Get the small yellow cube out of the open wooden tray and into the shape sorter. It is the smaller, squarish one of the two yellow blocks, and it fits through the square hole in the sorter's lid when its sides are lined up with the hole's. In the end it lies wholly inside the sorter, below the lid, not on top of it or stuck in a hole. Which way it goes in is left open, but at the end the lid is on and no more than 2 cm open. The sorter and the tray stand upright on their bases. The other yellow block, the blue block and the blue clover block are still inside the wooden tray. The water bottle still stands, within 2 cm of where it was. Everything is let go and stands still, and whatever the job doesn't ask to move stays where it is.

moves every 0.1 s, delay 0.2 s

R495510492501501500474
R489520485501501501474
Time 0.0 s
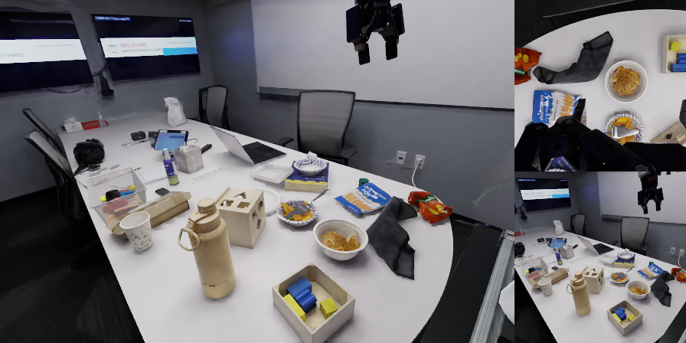C524 R569508390514598484415504448088e621435299

R481535473502503502478
R475545464503504503488
R471555455505505504500
R470561449506505505500
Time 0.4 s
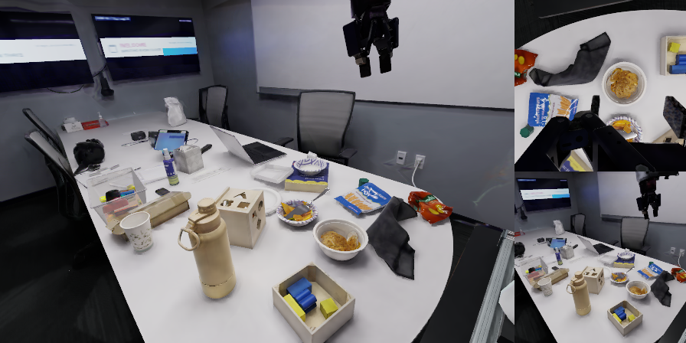C524 R566514387515598484414504448063e621435298

R470565446506506505500
R471566446506506505500
R473568448506507505500
R473568451506507505500
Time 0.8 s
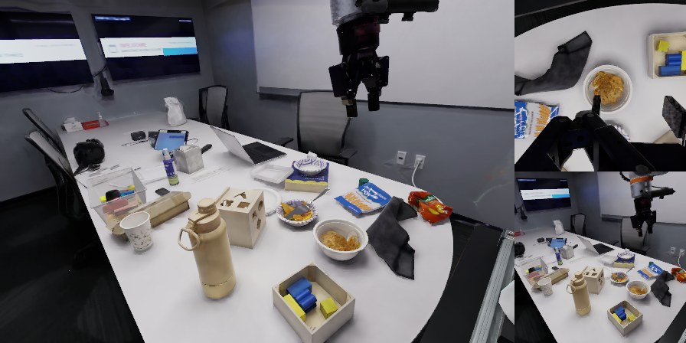C524 R556533374512598487413504452062e623436294

R474570453506507505500
R474570455505506505500
R475573458505506505500
R475575460504506504500
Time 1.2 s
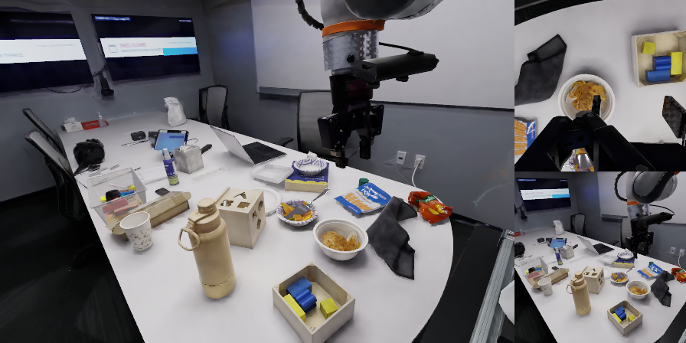C524 R548554359508599492410504456062e623437292

R477576465503507504500
R478575468502507503500
R481571474502506503500
R482568477501506502500
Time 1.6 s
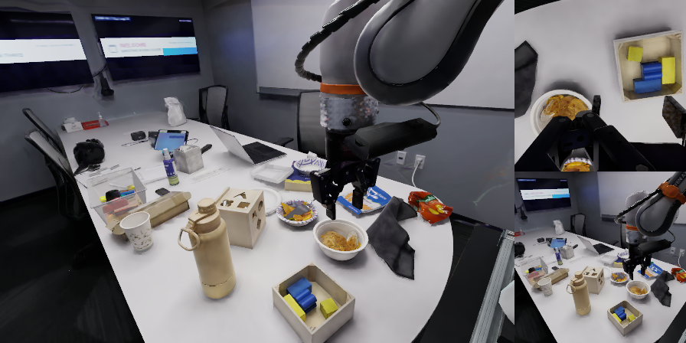C524 R541575348503600498408502460062e615435299

R486562483500504502500
R489557488500504501500
R492548493499503501500
R492542496498503501500
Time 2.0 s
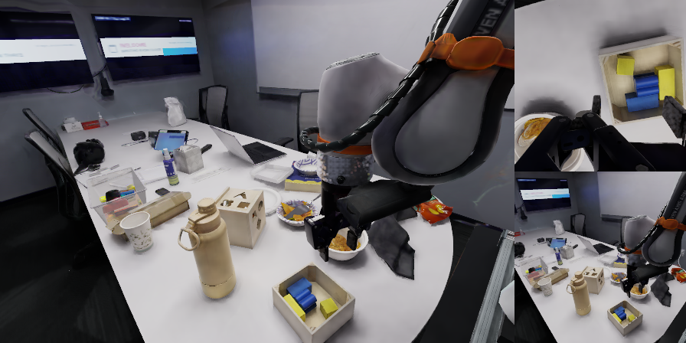C524 R537593341501600501407502464062e598435312

R492533500498503501500
R492525500
R491516500
R492508500
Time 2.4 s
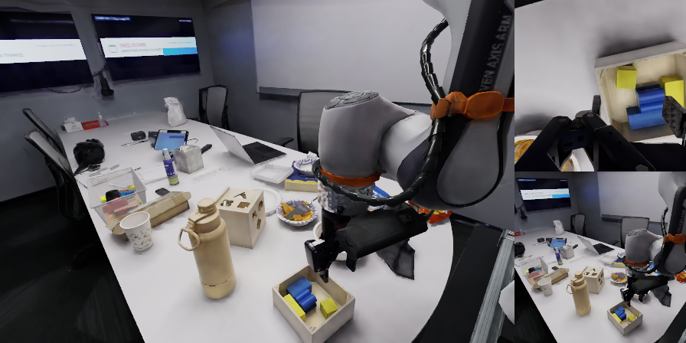C524 R537604340501600500406501465062e586440326

R493503501
R494501502
R496500503
R496500502
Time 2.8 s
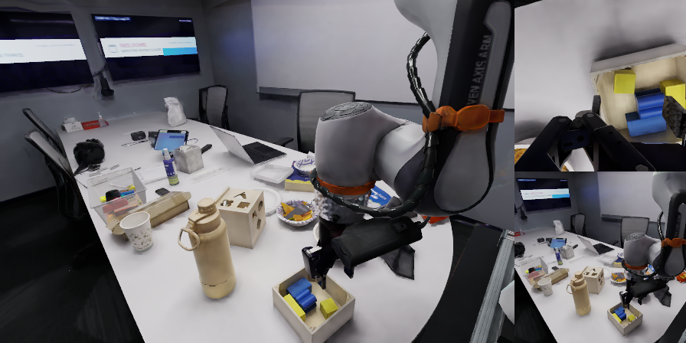C524 R536607339501600499406501466062e582442329

R497500502
R498501501
hold
hold
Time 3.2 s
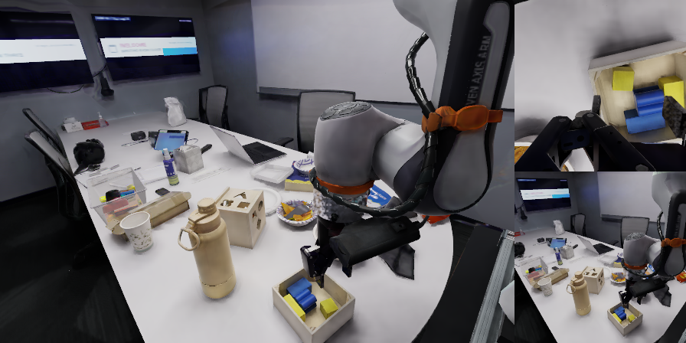C524 R535607340501600500406501466062e582442329

hold
hold
hold
hold
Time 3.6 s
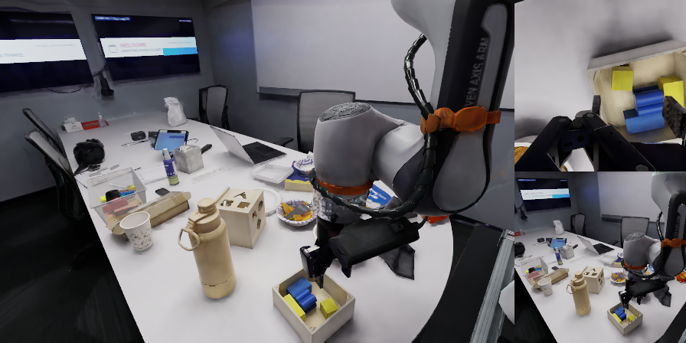C524 R535608340501600500406500467062e581443330

R499510499500500500476
R498521499500500500476
R497532498500501500480
R497539498499501500491
R497540499
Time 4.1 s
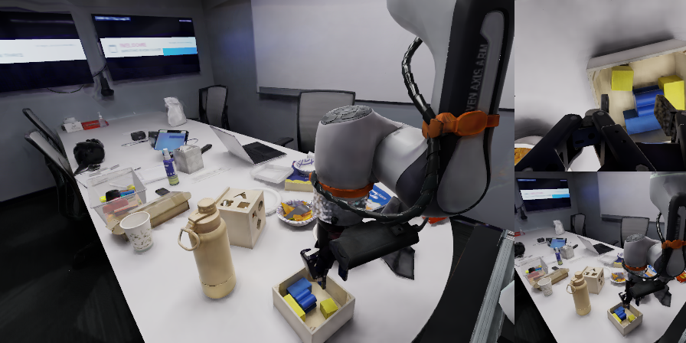C524 R535609340500600501406500467043e578444330

R498539500
R498528501
R498524502
R498520502
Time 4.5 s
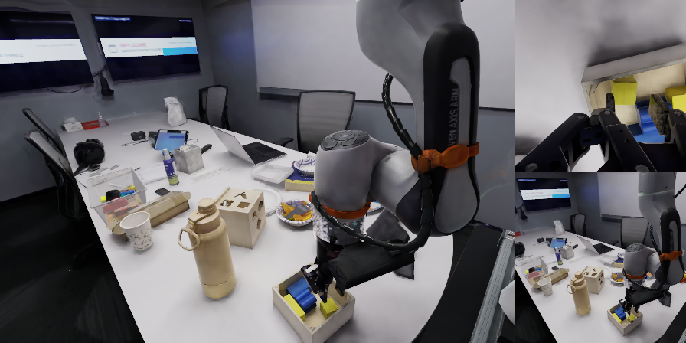C524 R535619339500600500406499467038e565452331

R498514502
R499513501
R498512500
R498509500
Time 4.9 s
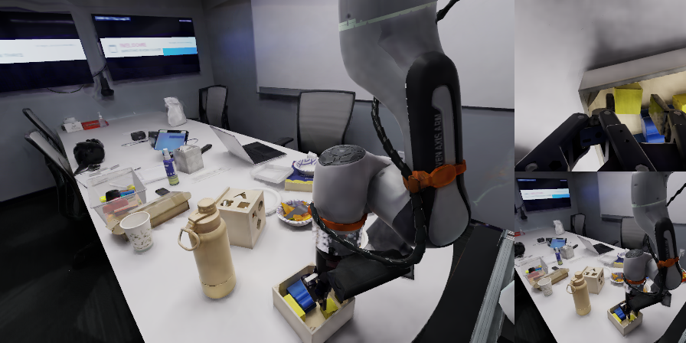C524 R535625339500600500406500467038e558457330

R498509500
R499509501
R499508501
R499509501
